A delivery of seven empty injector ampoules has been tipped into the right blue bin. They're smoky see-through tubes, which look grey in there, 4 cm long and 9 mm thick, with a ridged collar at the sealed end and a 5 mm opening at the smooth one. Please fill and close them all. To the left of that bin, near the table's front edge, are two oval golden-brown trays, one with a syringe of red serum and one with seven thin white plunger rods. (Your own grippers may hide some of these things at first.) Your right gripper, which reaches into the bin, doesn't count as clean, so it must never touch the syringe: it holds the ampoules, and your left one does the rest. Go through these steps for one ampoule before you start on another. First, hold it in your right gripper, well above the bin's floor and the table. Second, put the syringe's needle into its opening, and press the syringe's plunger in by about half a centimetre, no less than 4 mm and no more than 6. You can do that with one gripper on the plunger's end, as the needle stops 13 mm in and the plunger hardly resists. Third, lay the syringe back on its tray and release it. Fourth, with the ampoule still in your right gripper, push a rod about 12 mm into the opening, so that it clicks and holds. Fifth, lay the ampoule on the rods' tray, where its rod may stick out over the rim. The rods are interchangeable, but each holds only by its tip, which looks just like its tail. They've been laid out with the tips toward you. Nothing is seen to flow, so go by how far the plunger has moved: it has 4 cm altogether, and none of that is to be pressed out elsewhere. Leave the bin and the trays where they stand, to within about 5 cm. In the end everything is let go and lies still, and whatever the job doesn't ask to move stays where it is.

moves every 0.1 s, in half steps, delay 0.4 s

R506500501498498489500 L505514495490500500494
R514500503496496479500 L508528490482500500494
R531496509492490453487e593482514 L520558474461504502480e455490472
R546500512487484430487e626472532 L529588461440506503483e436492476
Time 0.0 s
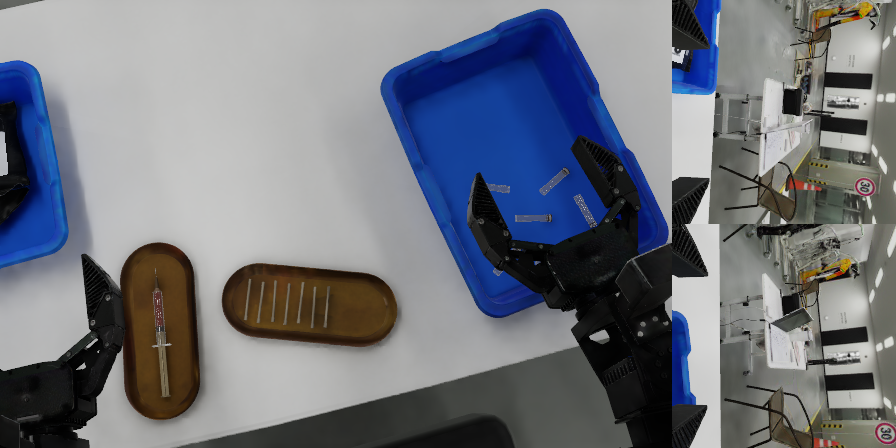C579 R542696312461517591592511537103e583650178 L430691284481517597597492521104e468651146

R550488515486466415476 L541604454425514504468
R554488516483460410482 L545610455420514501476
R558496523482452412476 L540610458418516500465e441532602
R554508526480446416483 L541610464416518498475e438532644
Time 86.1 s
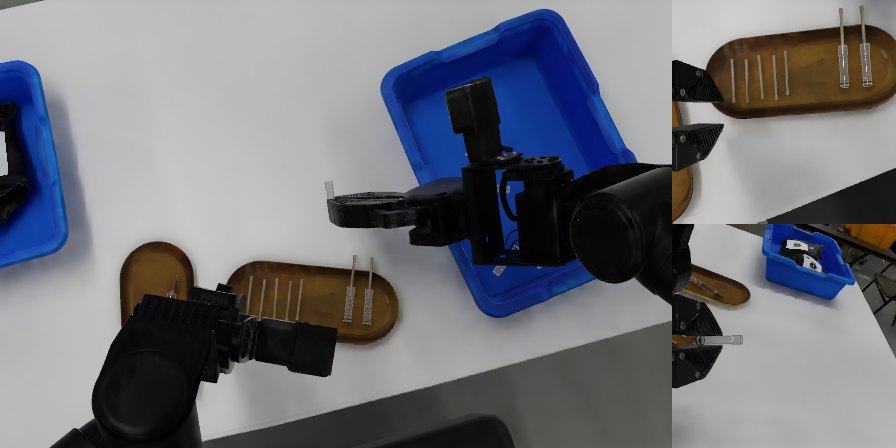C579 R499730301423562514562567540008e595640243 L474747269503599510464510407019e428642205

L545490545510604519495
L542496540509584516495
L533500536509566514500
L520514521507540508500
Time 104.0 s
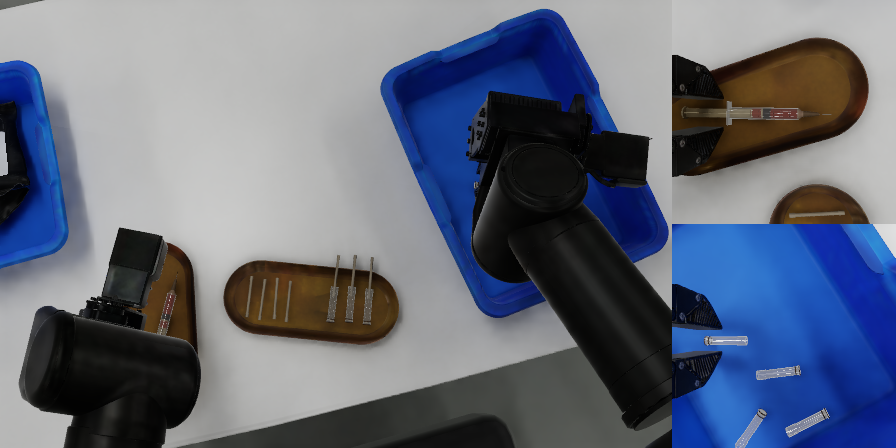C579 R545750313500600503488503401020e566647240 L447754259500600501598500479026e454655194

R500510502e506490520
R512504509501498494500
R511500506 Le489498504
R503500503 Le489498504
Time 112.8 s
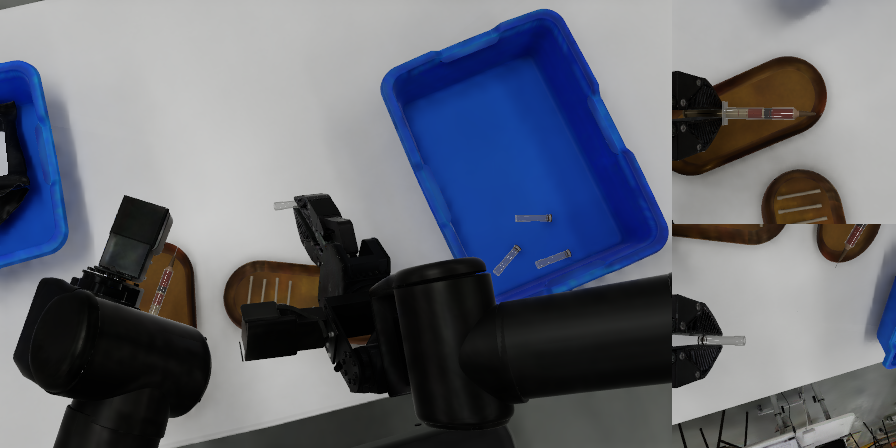C579 R491727300459566562523441578008e583633257 L447747262499600501597502476007e450654196

R533516507416542555493e527518463 L497508493
R527514506418540548493 L497504495
R525516506424534537493 L497504495
R513510505447522525493 L495504495500500500520e486498499
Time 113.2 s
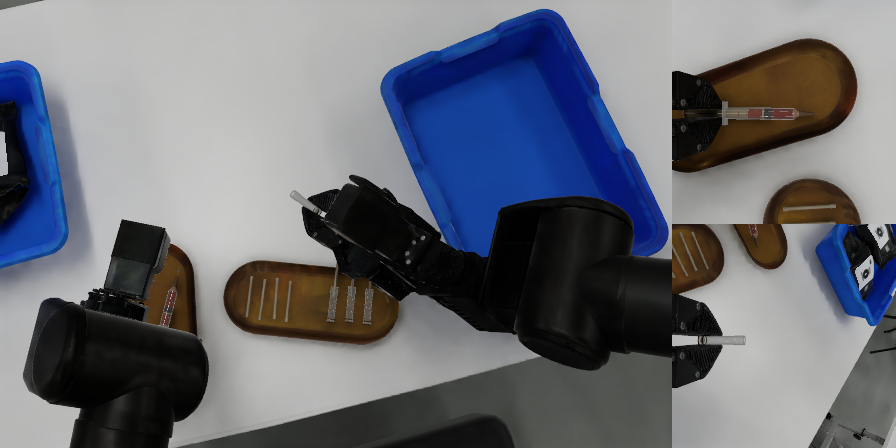C579 R494728300438570536559510580008e597633252 L448753260500600500598500479007e455655195

R507506506466514515493 L495502495500498500520e484498499
R503504503485506505493 L487500493497498503518
R501500506 L497500495498500500508
R497498503
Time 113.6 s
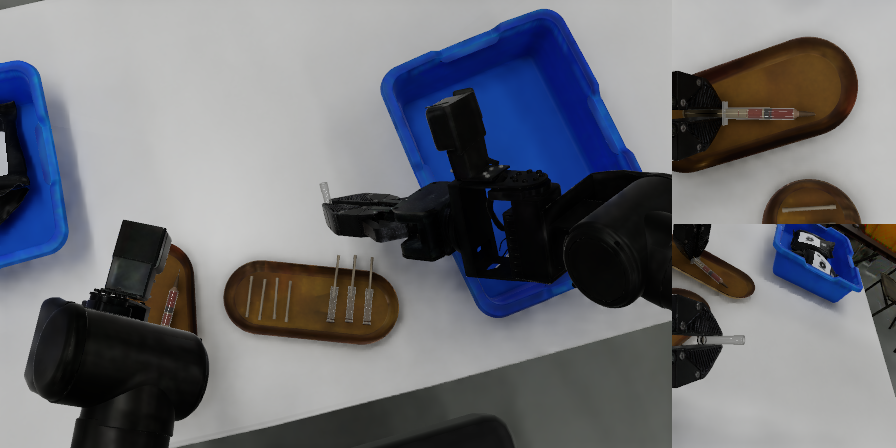C579 R498730300425564516563563546008e598635249 L449754260501600501598499479008e455654195

hold
hold
hold
hold
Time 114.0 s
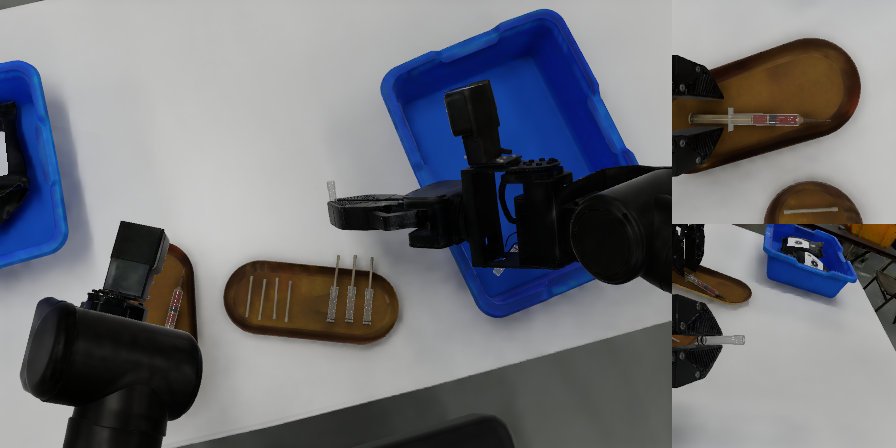C579 R499731300424563514563567540008e597635249 L448753260501600500598499479026e454654195

hold
hold
hold
L500482500
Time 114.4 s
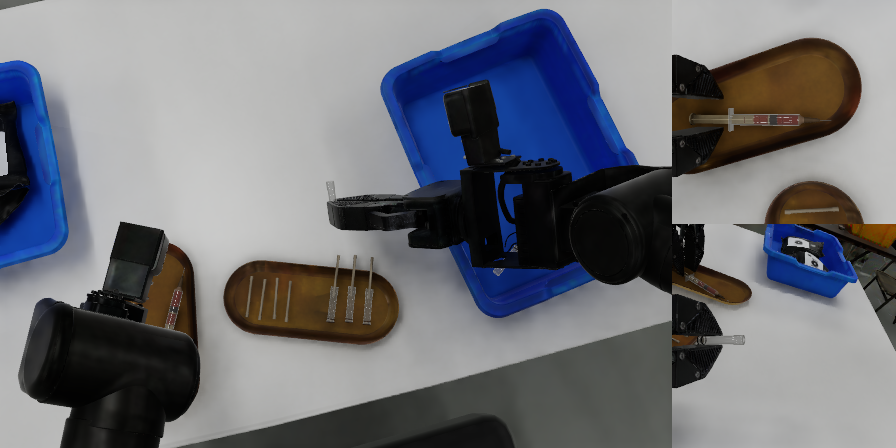C579 R499731300424563514563567540008e597635249 L448753260500600500598500479026e453654195

L500466500
L505462507502512500500
L508466508503526503500
L519480516505556503500
L528492522505580503500
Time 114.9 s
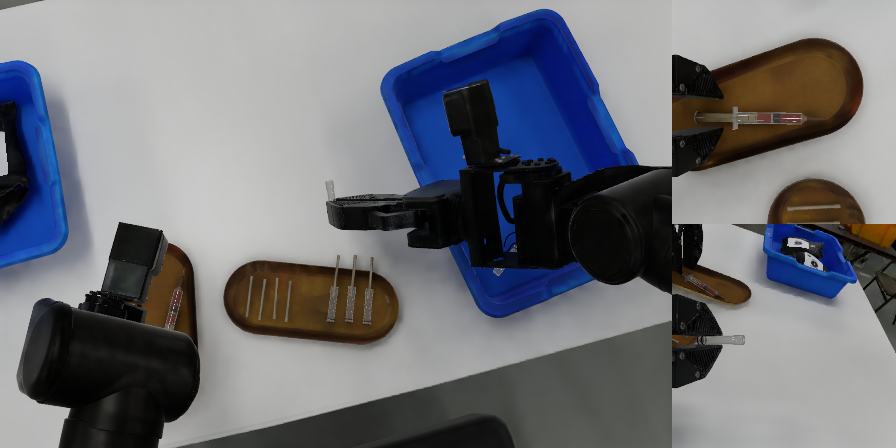C579 R499731300424563514563567540008e597635249 L448750259501600500598499479026e451654195

L532498523505598505496
L533498528507606506500
L532496530508608508495
L532496530508606510500
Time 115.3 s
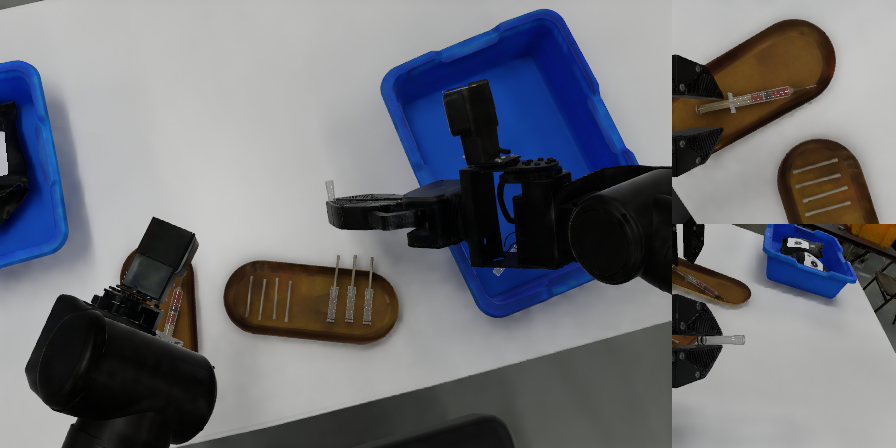C579 R499731300424563514563567540008e597635249 L454746262502600502584500446026e442652194

L534496530508606510495
L534496532510606512500
L532496534509606514495
L535494536507606514500
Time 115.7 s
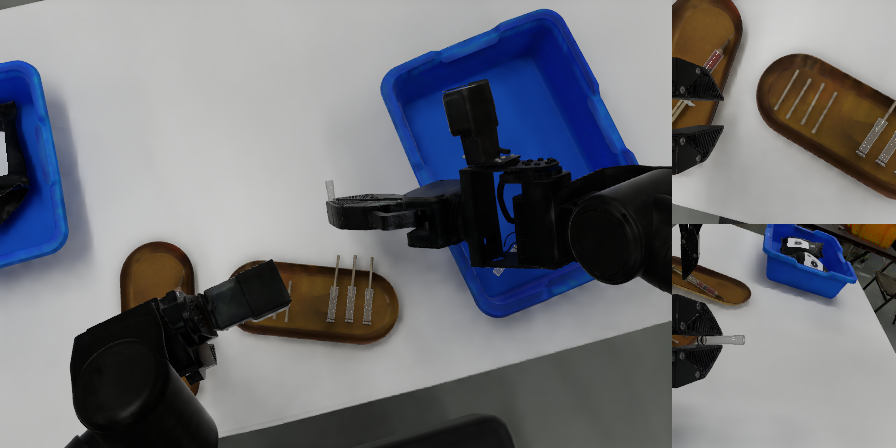C579 R499731300424563514563567540008e597635249 L464746266502600506523505403022e430646199

L536494541509604514500
L540492543512604513500
L542492540509604514495
L542492542508604518495
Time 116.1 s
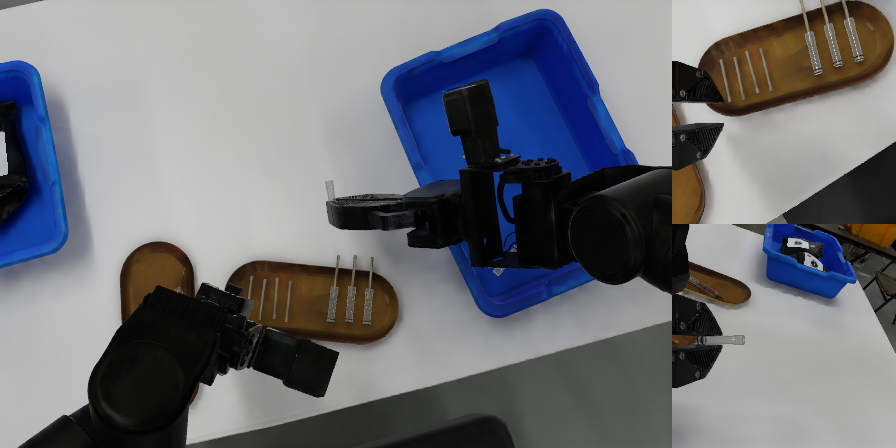C579 R499731300424563514563567540008e597635249 L473747270502600509448509415017e426638209

L538496541509586516495
L531500535510568512500
L518512522505538507500
L508522512501516504500
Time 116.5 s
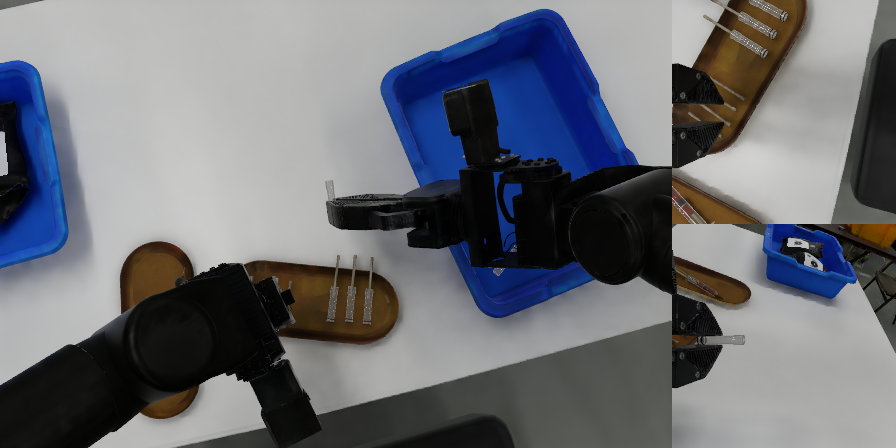C579 R499731300424563514563567540008e597635249 L482747275502599514403505475014e432632223

L503516507502506502500e519512496
L502506500e506510493
L502502498
L496502499
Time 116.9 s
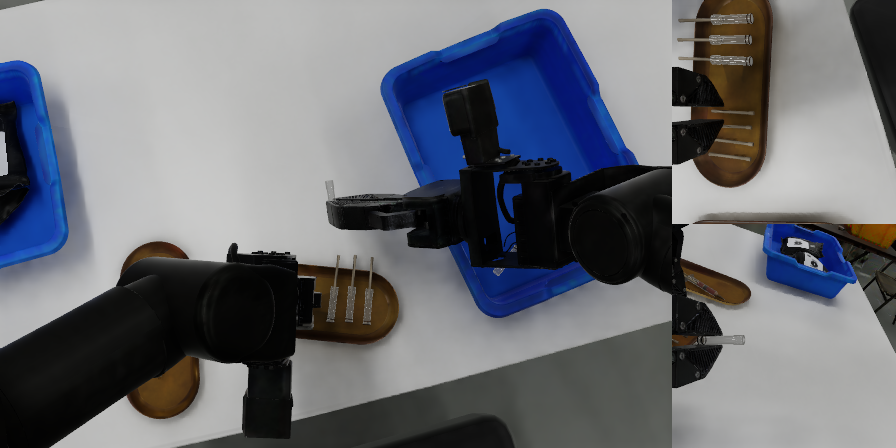C579 R499731300424563514563567540008e597635249 L486749280502599517400501506012e440629230

hold
hold
hold
hold
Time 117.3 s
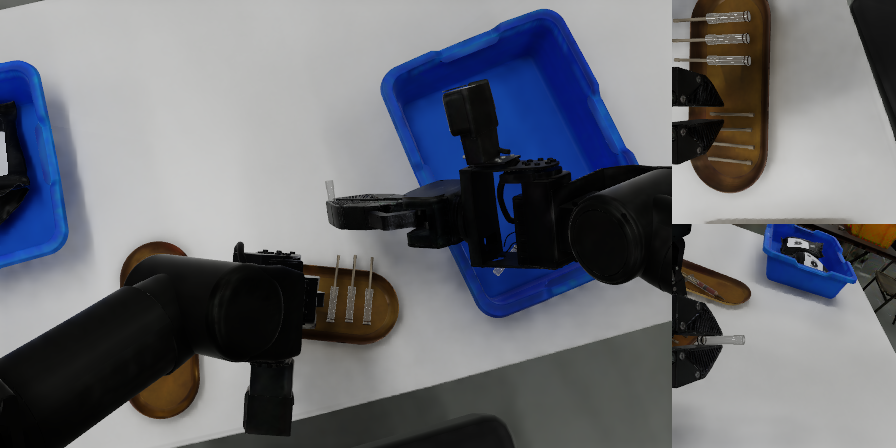C579 R499731300424563514563567540008e597635249 L487750279502599517400500507012e442630230

hold
L500502502
L500504502
L504508501
L506512499
L504516499
L504516499
L504512499
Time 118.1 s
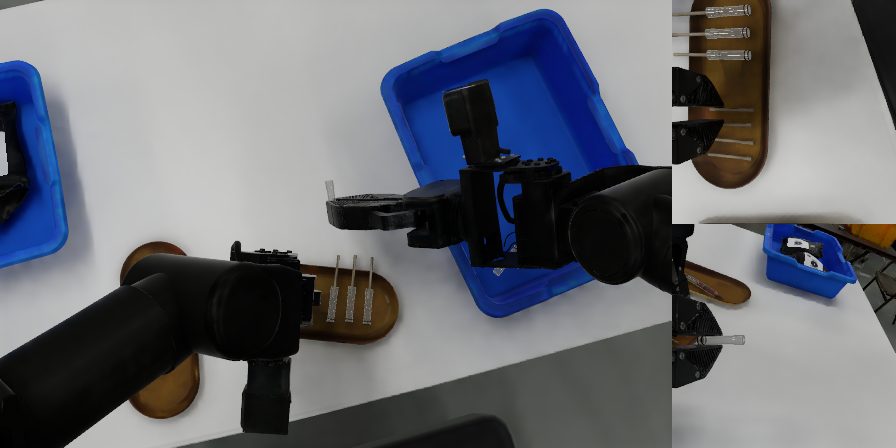C579 R499731300424563514563567540008e597635249 L486751280501598517400500507012e443630230

L504508499
L504504499
L504502499
L504500501500500500488
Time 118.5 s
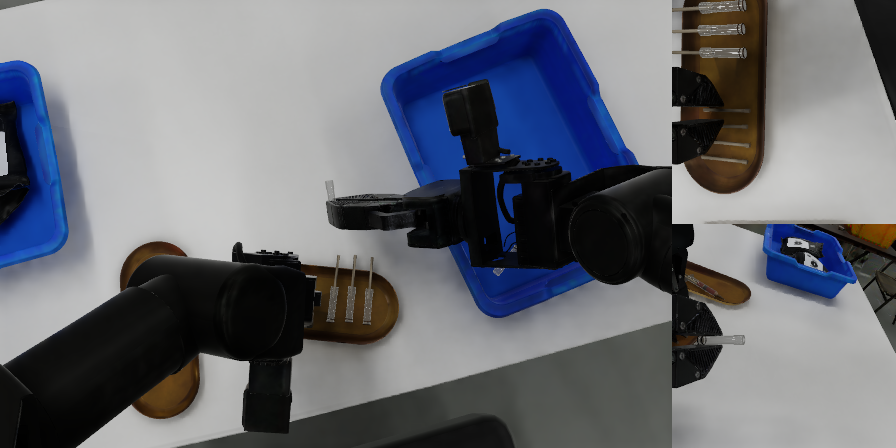C579 R499731300424563514563567540008e597635249 L486754280501599517400500507012e445631230

L504500501500500500488
L504500501500500500493
Le499508494
Le497508493
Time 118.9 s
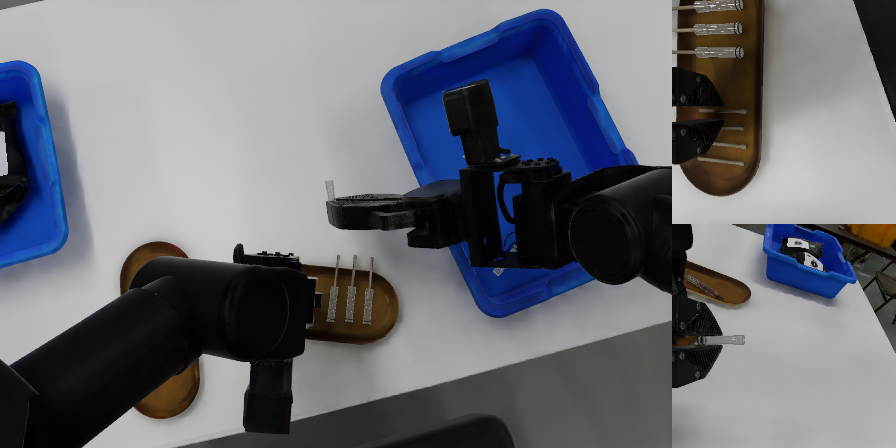C579 R499731300424563514563567540008e597635249 L486754280501599517400500507007e446632230

hold
L496500499
L496500501
L496500501
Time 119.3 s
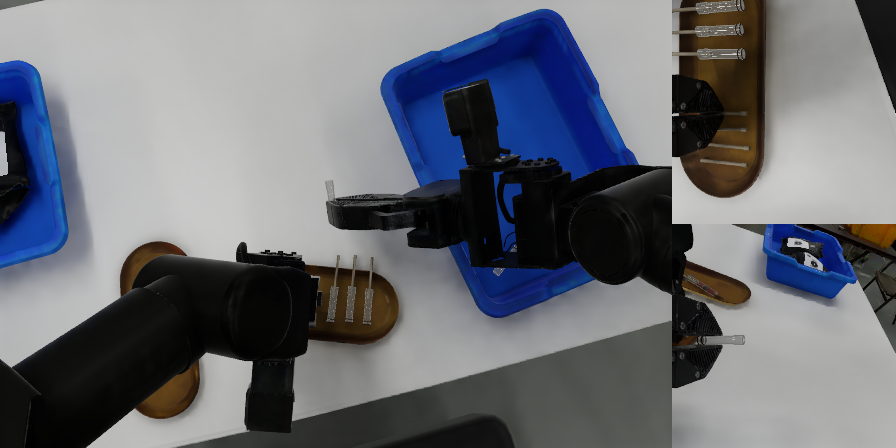C579 R499731300424563514563567540008e597635249 L487754280501598517400500507003e446632230

hold
hold
hold
L500486500
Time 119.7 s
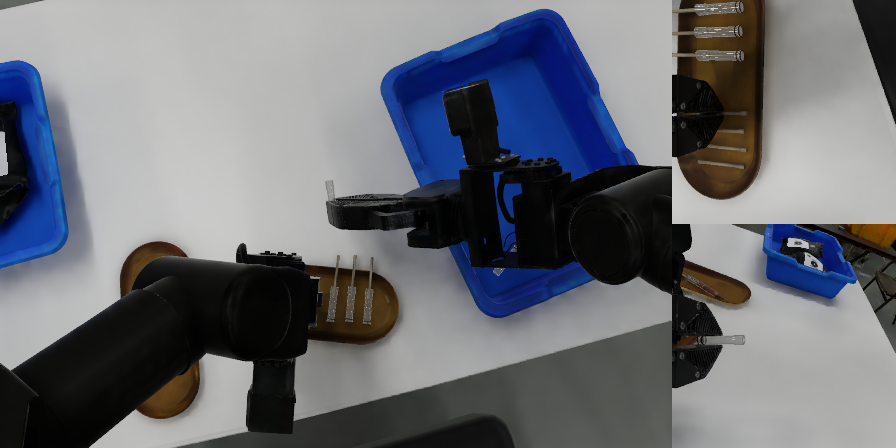C579 R499731300424563514563567540008e597635249 L487754280501599517400500507003e446632229

L500472500
L498438520503500495498
L493412541508498493498
L480392592518494483498
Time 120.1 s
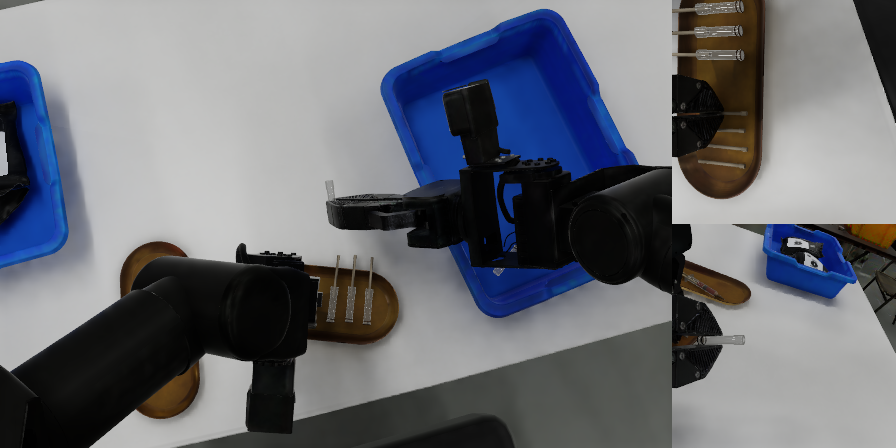C579 R499731300424563514563567540008e597635249 L487754280501599517400500507003e445632229

L477384624526492473498
L488396649536486467498
L515416655539486461498
L547454615535488461498
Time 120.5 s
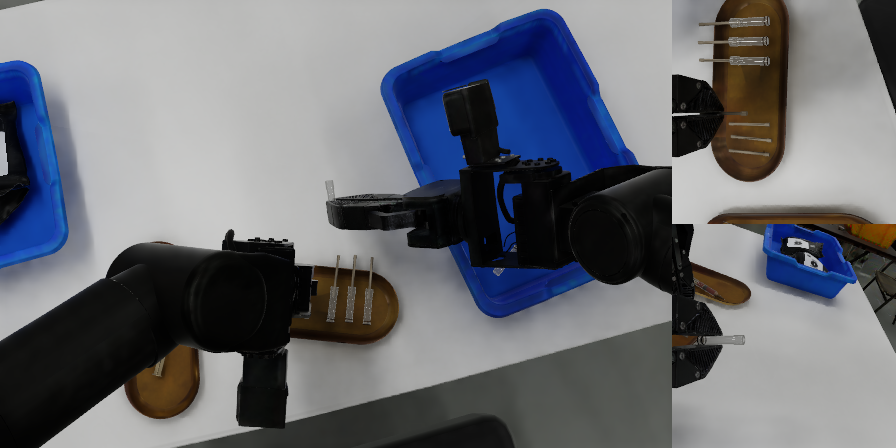C579 R499731300424563514563567540008e597635249 L487739286507597521400506506003e436627230

L562478583532488464498e527542481
L558502525520494474498e520546476
L540512494510496482498
L519510486504498491498
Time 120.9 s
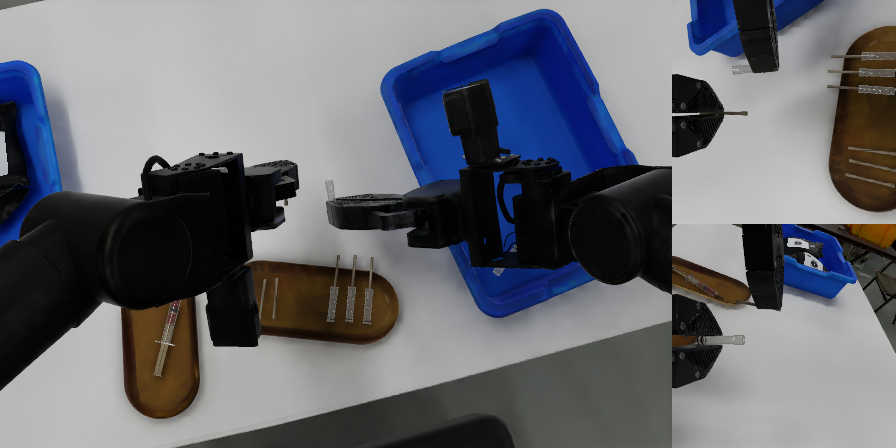C579 R499731300424563514563567540008e597635249 L487723313526586544404528502003e429623230

L509506486
L504502491
L503502495
hold
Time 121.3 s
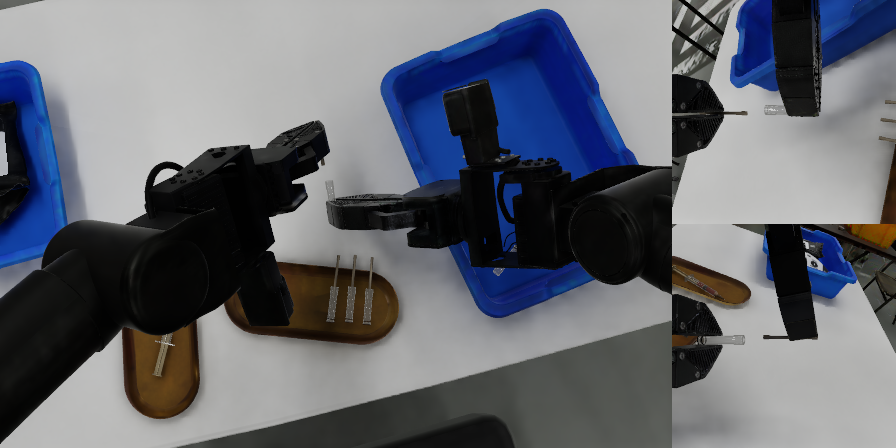C579 R499731300424563514563567540008e597635249 L496723319537574557410543503003e432629226

hold
hold
hold
hold
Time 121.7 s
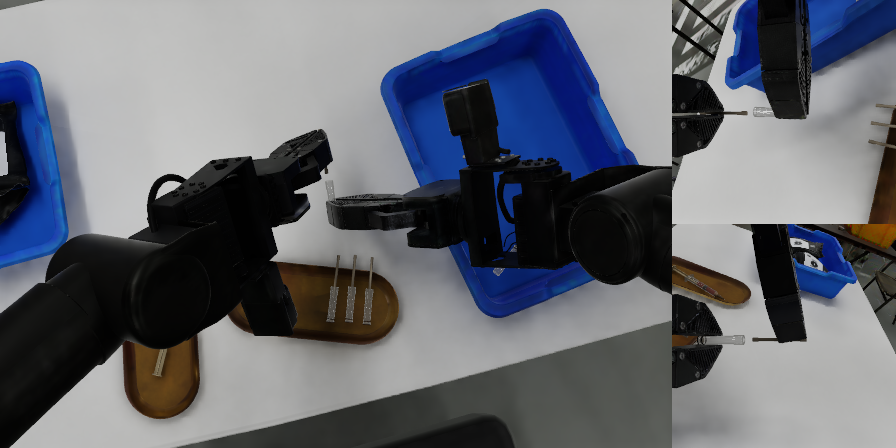C579 R499731300424563514563567540008e597635249 L497723318537574557410543502003e431630225

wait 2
L501500496
L501502494
L502504492
L500504492
L502504492
L499504496
hold
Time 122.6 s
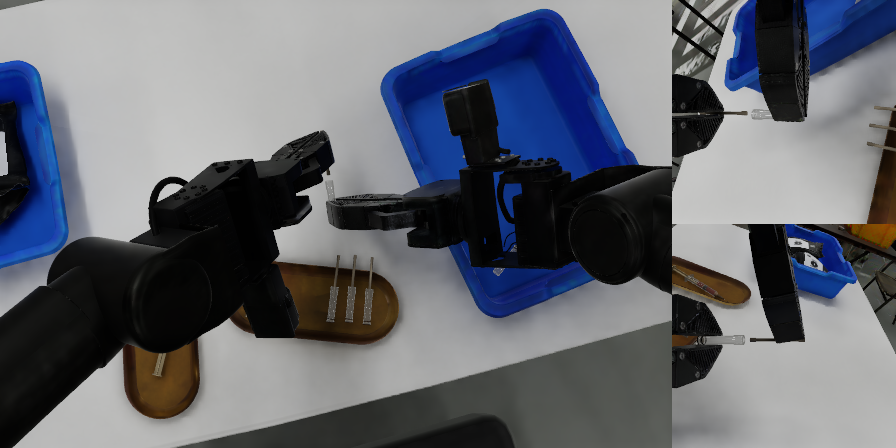C579 R499731300424563514563567540008e597635249 L497723317537573557410543503003e431630224

L500500498
hold
L500502498
L498502498
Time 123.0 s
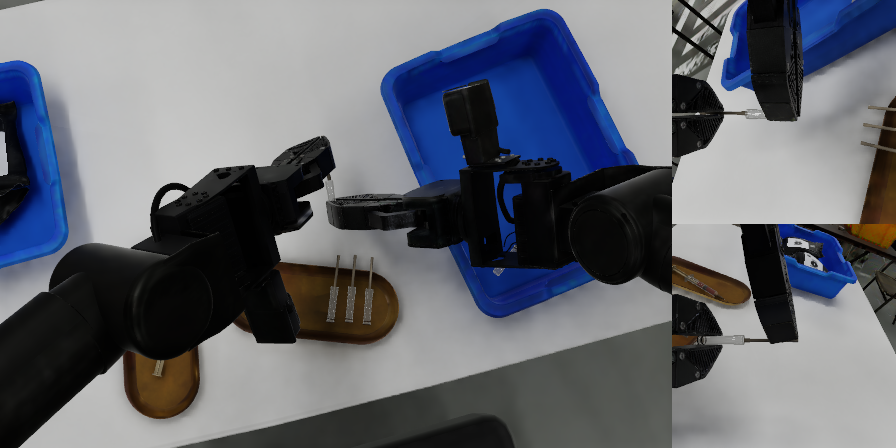C579 R499731300424563514563567540008e597635249 L497724316537573557410543503003e430630224

hold
hold
hold
hold
hold
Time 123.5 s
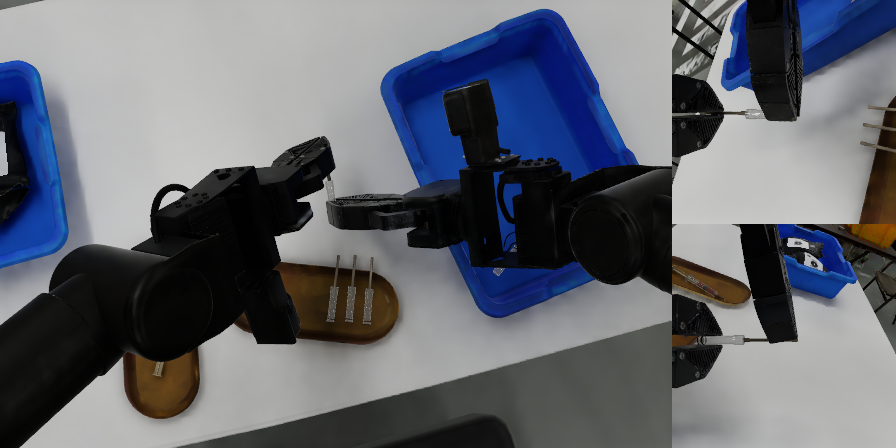C579 R499731300424563514563567540008e597635249 L497724316537573557410543502003e430630224

L501502496
L502502492
L502504490
L502504490
L502506490
L503506488
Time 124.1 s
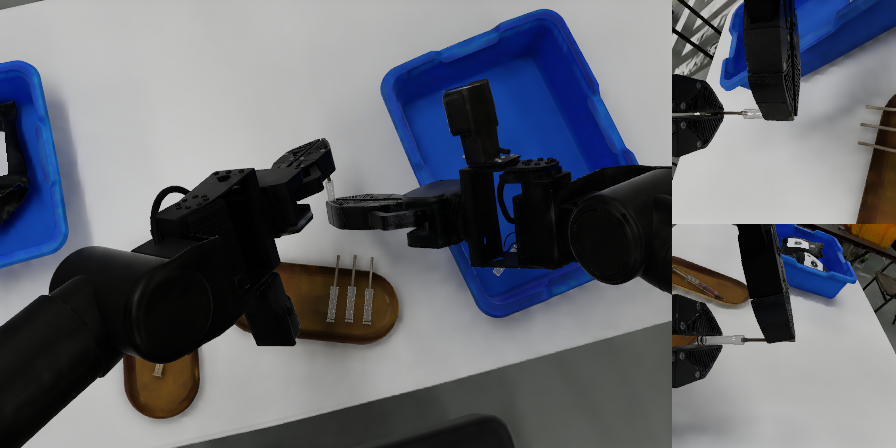C579 R499731300424563514563567540008e597635249 L497724315537573557410543503003e430631223

L503506488
L502502492
L501504494
L503504495
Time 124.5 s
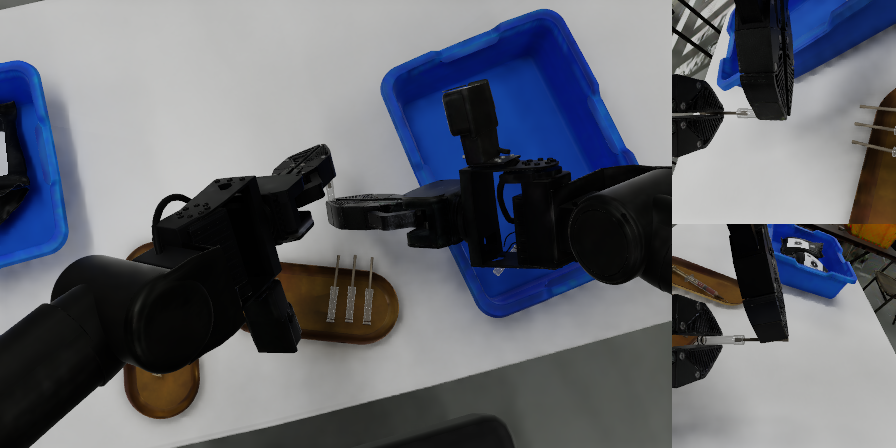C579 R499731300424563514563567540008e597635249 L498725313537573557410543503003e429631222

L503504495
L503504495
L503504495
L503502497
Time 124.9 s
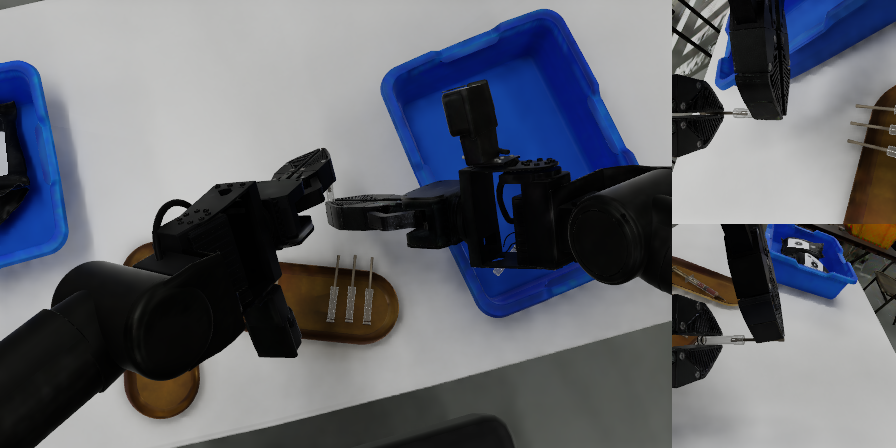C579 R498731300424563514563567540008e597635249 L497725313537573558410543502003e429632222

L503502497
L503502497
L503502497
L503502497500500500525
L503502497500500500525
L498496498500500500520
L492486507502500500508
L480474496498494498500
L468464485493488494500
L453466469479468483500
L443476459466450476500
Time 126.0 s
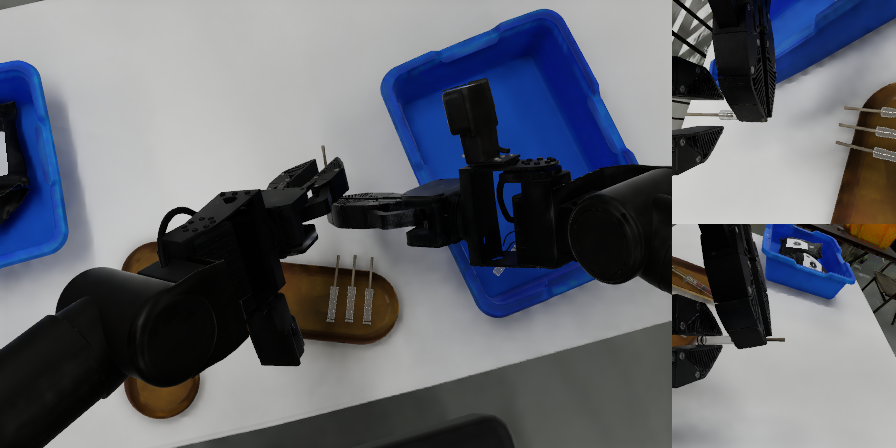C579 R498731300423563514562567540008e597635249 L499726311537574556410543503025e428632221

R495502474503514488493 L435488449455430470500
R490502453505526479493 L431496442450418467500
R473514406490532469493 L430502436450412467500
R483518420485524474493 L458502460471448481500
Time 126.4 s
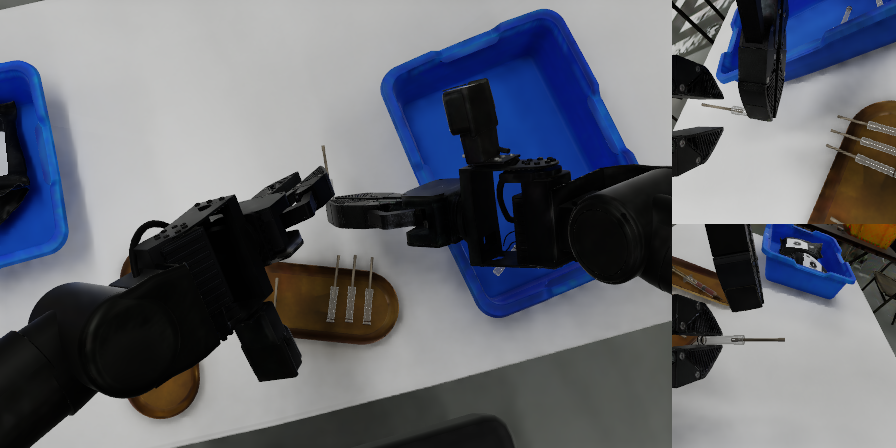C579 R498731300424563514562567540008e598636248 L492720304534579552417551478026e421631214

R466518411480526469493 L462502459471448483500
R483516445488524473493 L468500477478460489500
R458536421475520476493 L458498466474444486500e509526459
R480578424462526459493 L444500449463418484500e520534453
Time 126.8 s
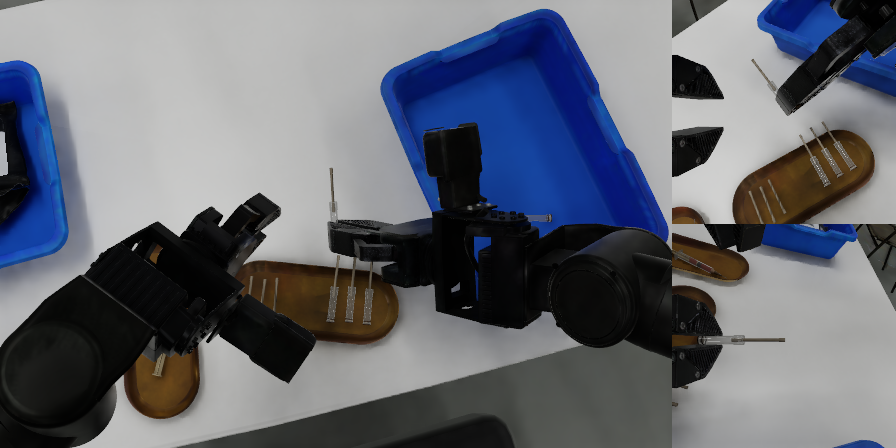C579 R498734292441577526581553526008e600638243 L481720294527587542450550429026e416635204

R470572442471518471493 L445500435459404481500
R469550475488506489493e429520487 L449500432461404483500
R493536494495502497493 L449510436464400488500
R495522495 L448522439467398493500
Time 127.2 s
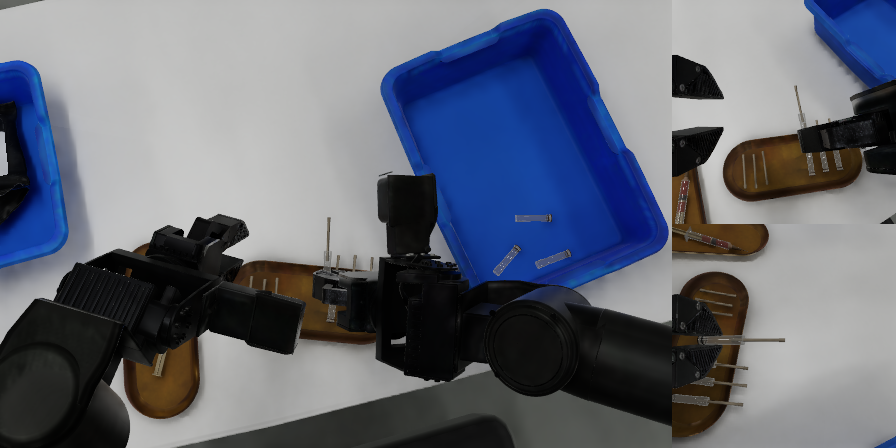C579 R497745277472594518596528499008e590644239 L470720285519593531496533406026e418639196

R499514496 L450556438470400497500
R497508497 L446584439471400502500
R497504497500500500514 L459602442475414503500
R497500497500500500508 L481610447480430500500
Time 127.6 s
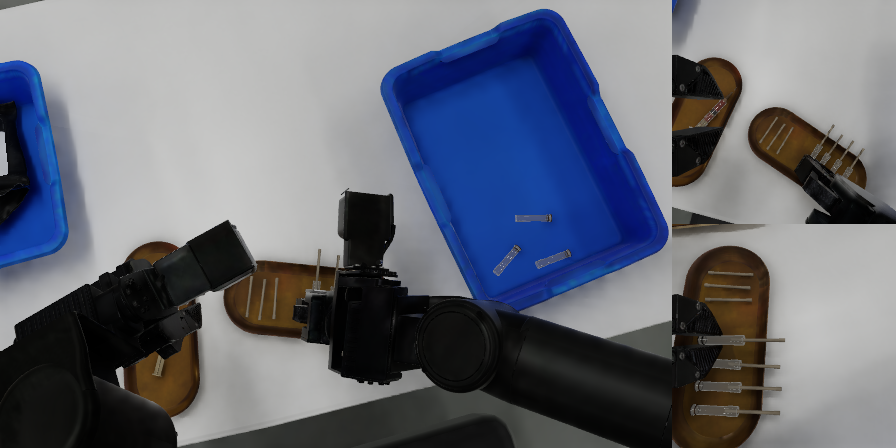C579 R494752274477596514597524495008e578648237 L458723271509598515563506423026e429647192

R497500497500500500505 L493586466488458499500
R497500497 L504560480495480497500
R497500497 L504536493498494498500
L499522494
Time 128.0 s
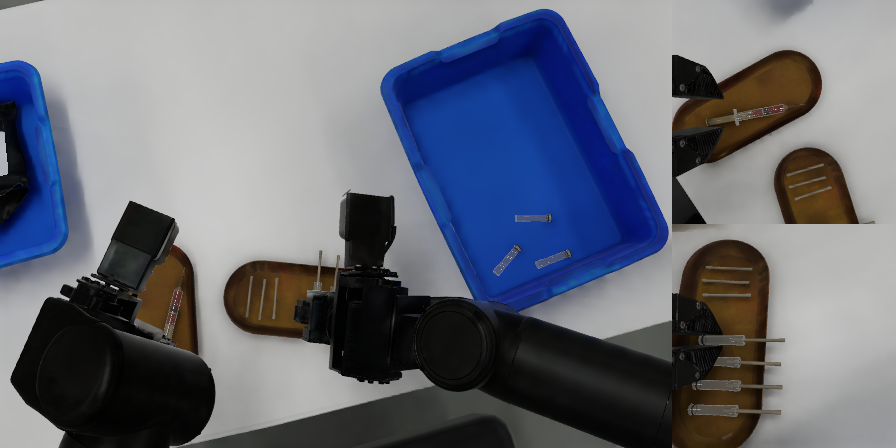C579 R494753274477596513597524495015e577648237 L447741262499600503596502471026e447654193

L498512498
L498508500
L496504499
L496500499
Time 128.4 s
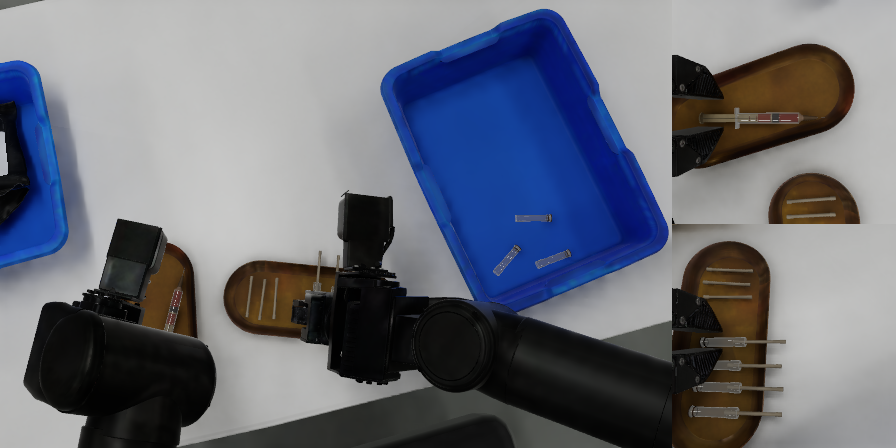C579 R493753274477596513597524495015e577648237 L448749260500600501598500478026e456655193

L496498501
L496498501
L496498501
hold
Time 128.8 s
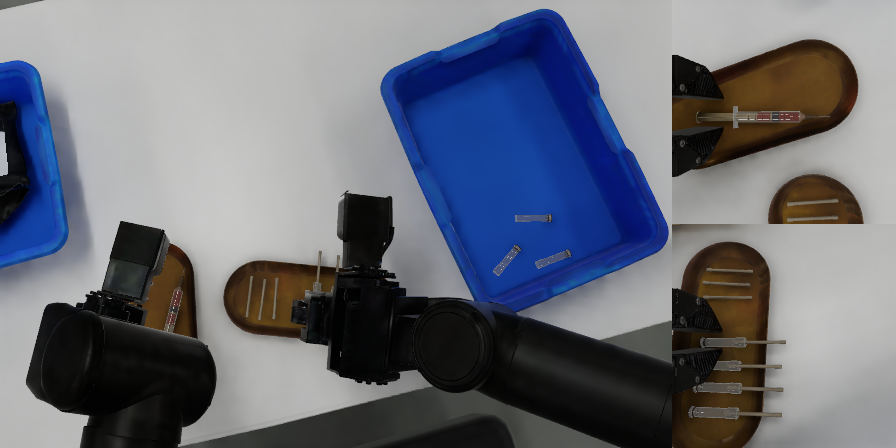C579 R493753274477596514597524495015e577648237 L448751259500600501598500478026e457655194

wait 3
R500482500 L500500498
R500466500 L502500498
R505424505500494500500 L506500499500498500500
R517394508500490498500 L510500500
R546392522502466492500 L510504500
R575406533503444486500 L506506499
R613440555502424482500 L504512499
